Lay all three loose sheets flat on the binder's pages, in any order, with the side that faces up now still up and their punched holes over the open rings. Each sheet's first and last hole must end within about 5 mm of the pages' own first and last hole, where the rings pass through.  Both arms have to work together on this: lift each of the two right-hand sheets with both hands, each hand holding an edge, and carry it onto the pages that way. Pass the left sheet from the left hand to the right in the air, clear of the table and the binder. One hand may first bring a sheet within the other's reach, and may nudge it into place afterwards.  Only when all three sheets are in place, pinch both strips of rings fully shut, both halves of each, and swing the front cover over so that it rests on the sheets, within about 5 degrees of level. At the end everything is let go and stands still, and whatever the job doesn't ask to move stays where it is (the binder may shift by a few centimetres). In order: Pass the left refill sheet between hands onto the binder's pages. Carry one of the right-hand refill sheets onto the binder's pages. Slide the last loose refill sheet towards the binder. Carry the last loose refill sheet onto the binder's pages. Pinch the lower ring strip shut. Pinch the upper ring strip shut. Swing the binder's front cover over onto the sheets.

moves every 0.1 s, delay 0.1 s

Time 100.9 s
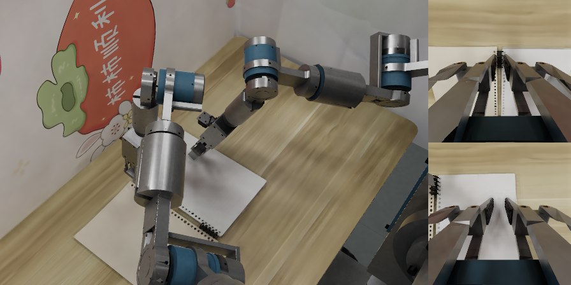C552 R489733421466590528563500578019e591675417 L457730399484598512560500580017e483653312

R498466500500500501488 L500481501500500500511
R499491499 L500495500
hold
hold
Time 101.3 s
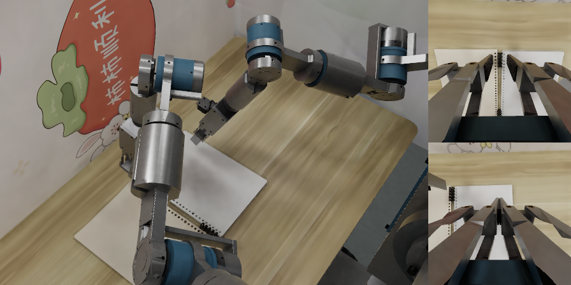C552 R488723421464589528563501578000e588672418 L457724399483598513560500580029e482650312

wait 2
L501500500501501500500e501503498
L502499501503503498500e502511494
L501499499505505496500e505521489
L497498495507505495500e508530484
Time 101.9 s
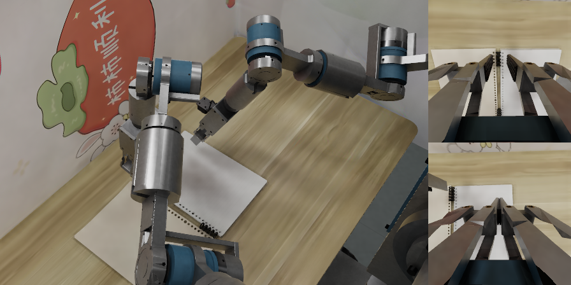C552 R488723421464589528563501578000e588672418 L458724400486598516563496578029e483654310

L488499486509504496500e511537478
L476501473509502497500e515541473
L465506459508498499500e518540472
L459509446507495500500e521538471
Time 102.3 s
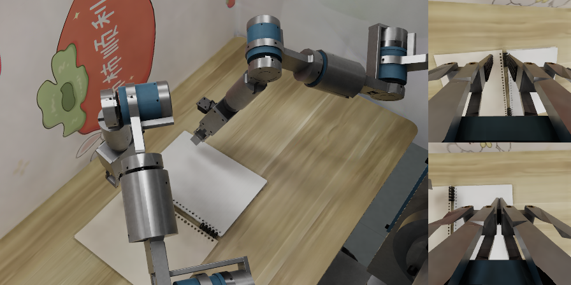C552 R488723421464589528563501578000e588672418 L451723392492595529567484573029e488668302

L459513436504494501500e521533472
L464514434501493502500e519526476
L472513443500493502500e516519481
L484508463499496502500e510512488
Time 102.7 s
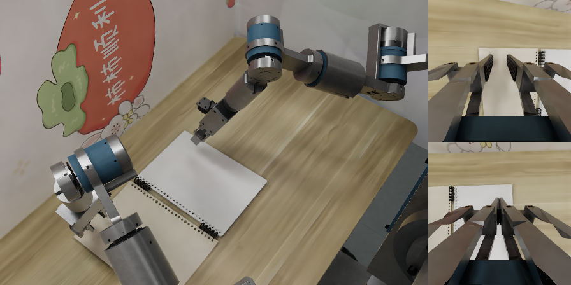C552 R488723421464589528563501578000e588672418 L435728367487594533561481577029e495680292

L494503484e504505495
L498500496
hold
hold
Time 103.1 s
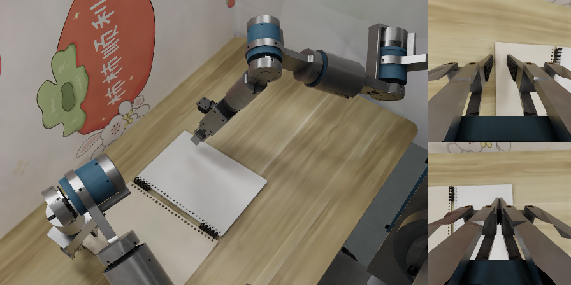C552 R488723421464589528563501578000e588672418 L433730360486594531559483579029e498683289

hold
R492501496499499501500e498498500
R473504483495498506500e495495500
R452506468489498511500e493492501
R442505460486499514500e490490501
R441500461485501514500e490489500
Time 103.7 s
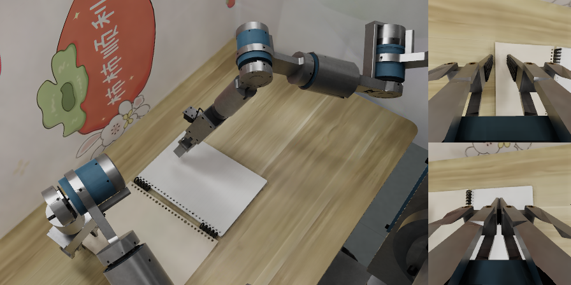C552 R475725412455588517560516578000e586670418 L433730360486594531560483578029e498683289

R451497469486501512500e491490500
R469495481491501508500e495494501
R488498494496501503500e498498501
R497499499
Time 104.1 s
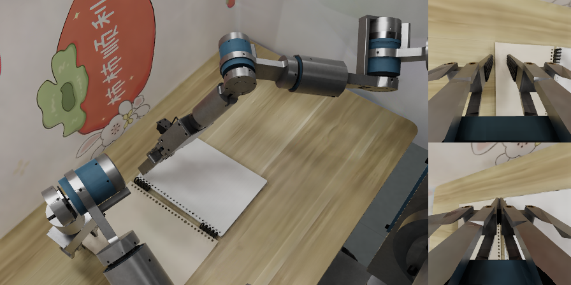C552 R458724401443582504558537573000e583667418 L433730360486594531560483578029e498683289

hold
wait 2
R499506497500499500500e500501501
R497517493500497500500e500500503
R497520494e500500503
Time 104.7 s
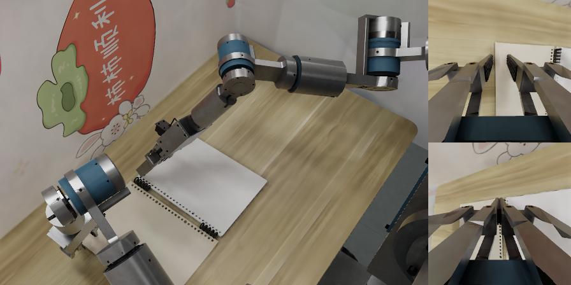C552 R458726400443582503557537573000e583667419 L433730360486594531560483578029e498683289

R499510498e500500502
R500502499
hold
hold
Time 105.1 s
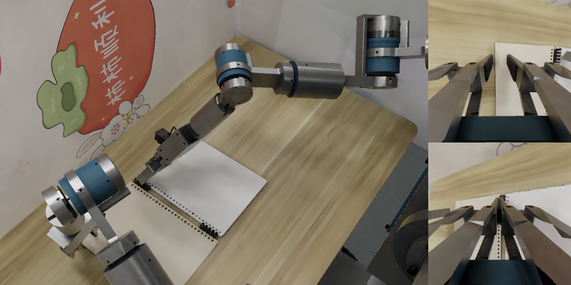C552 R457730398443582502556537574000e583666419 L433730360486594531560483578029e498683289

hold
R500501500
R500502500
R500502500
R500503500
R500503500
R500502500e502505493
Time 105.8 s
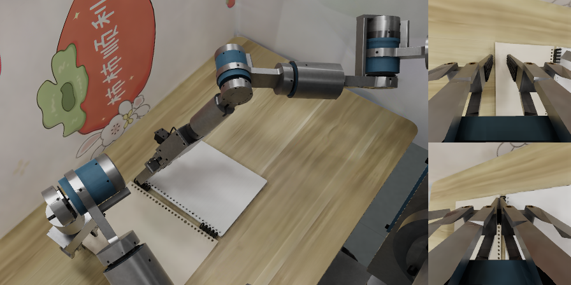C552 R457731399443582502556537574000e583667419 L433730360486594531560483578029e498683289

R500502500e503506491
R500503500
R500503500
R500503500
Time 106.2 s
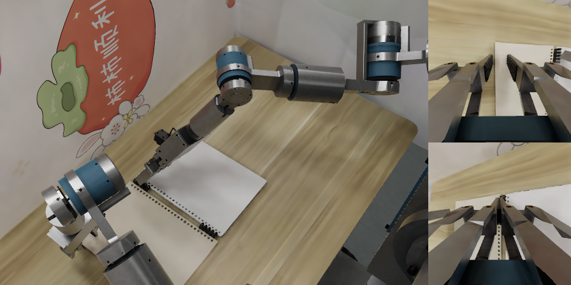C552 R456731398442581502556538574000e584668417 L433730360486594531560483578029e498683289

R500503499
R500500500
R500500500
hold
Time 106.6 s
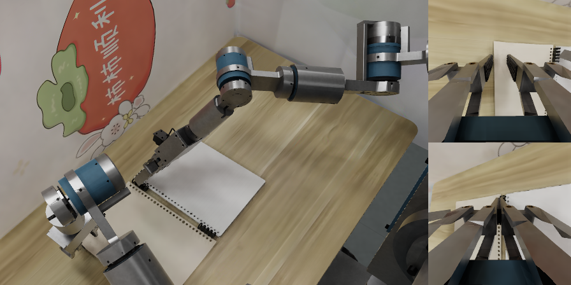C552 R456731398442581502555539574000e583668416 L433730360486594531560483578029e498683290

hold
L498506501e504501502
L495516502e511501507
L496518502e513501508
L499510502e507501504
L500503501
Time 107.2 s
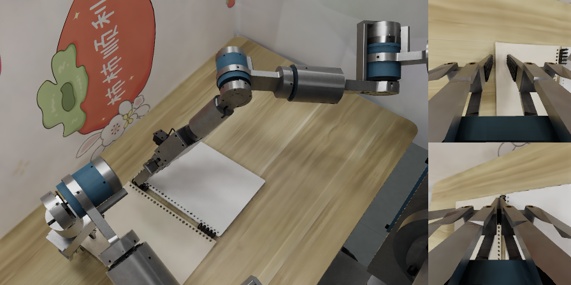C552 R456731398442581502555539574000e583668416 L431734361485594532560483578029e501683292

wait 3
L500501499
L500502500
L500502500e490503487
L500502500e487503483
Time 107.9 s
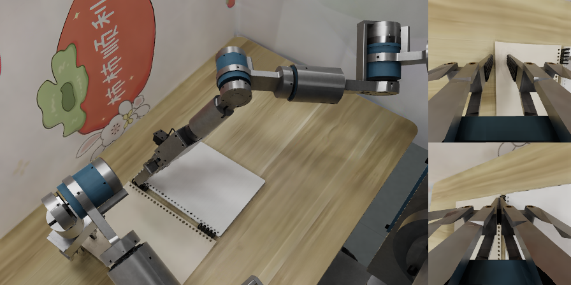C552 R456731398442581502555539574000e583668416 L431735361485594532559483579029e501683291

L500503498
L500503499
L500503500
L500502500e491501489
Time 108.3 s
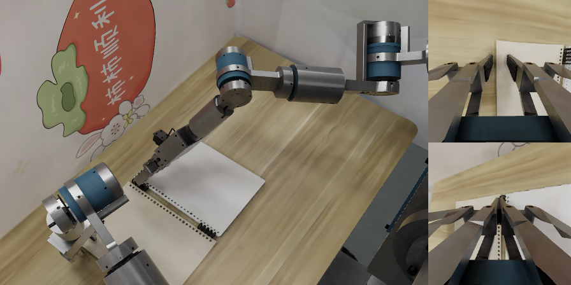C552 R456731398442581502555539574000e583668416 L431736361485594532559483579029e498684287

L500502500e489501486
L500500500
L500500500
L500500499
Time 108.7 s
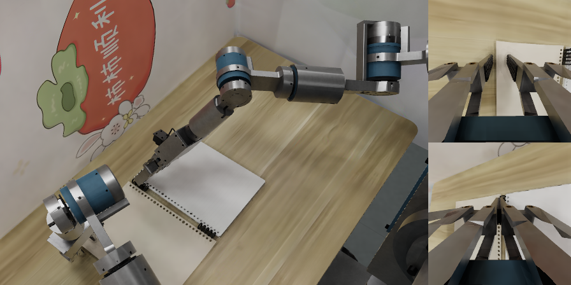C552 R456731398442581502555539574000e583668416 L431736361485594532559483579029e495684284

L501499499
hold
L504500503
L507500506
L506497505
L503494502e492498495
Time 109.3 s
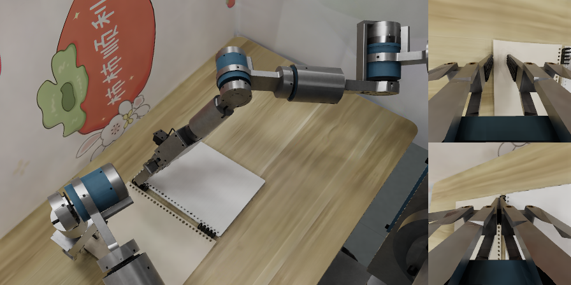C552 R456731398442581502555539574000e583668416 L432736362485594531559483579029e495684285

L502492502501500499500e489498493
L502491502
L501487502504500497500
L501483502507500495500
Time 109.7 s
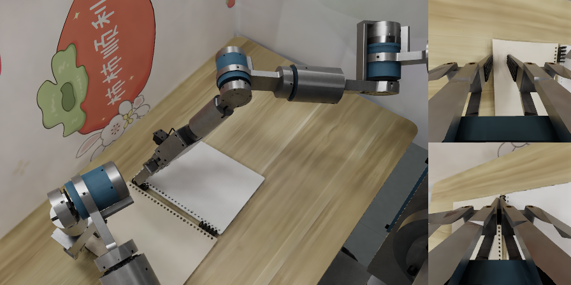C552 R456731399442581502555538574000e583668416 L433733362487594532559481579030e493683283

L502480503508500494500
L503479504508500494500
L504478505508500494500e491496495
L505478506508500494500e490495496
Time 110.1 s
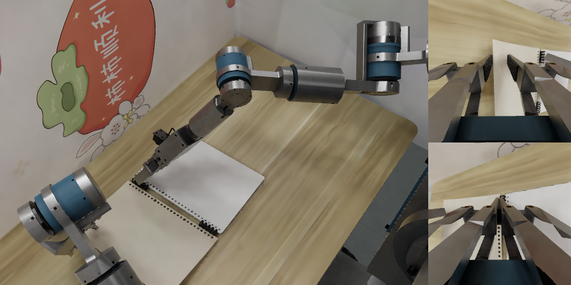C552 R456731399442581502555538574000e583668416 L434725363494590542556468576031e491682283

L506478508507501495500
L507478509506501495500
L508478510504500497500
L509479512
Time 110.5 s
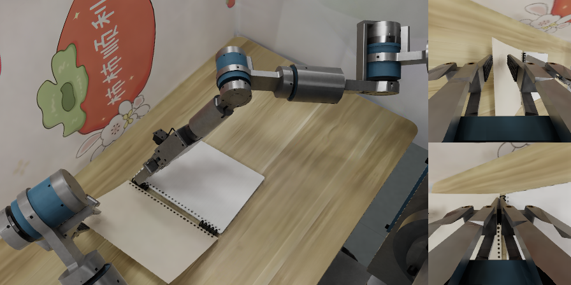C552 R456731399441581502555538574000e583668416 L437716367501586551554457572031e489680283

L511479515
L512479517
L511480515e493491508
L510480512499500501500e491490506
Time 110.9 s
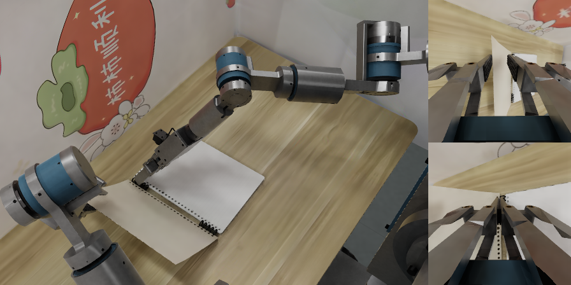C552 R456731399441581502555538574000e583668416 L441707373501585552554455572031e488677288

L505488506
L501496502
hold
hold
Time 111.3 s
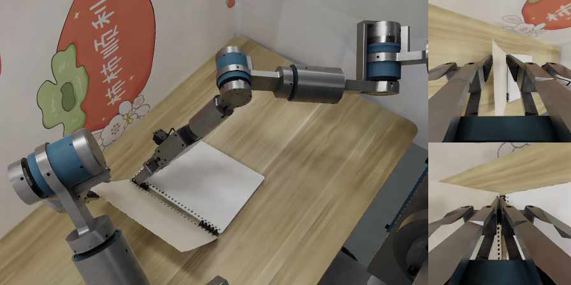C552 R456731399441581502555538574000e583668417 L443702376500586552555456572031e486675290

hold
R506481500
R512461501
R507473502
R502493502
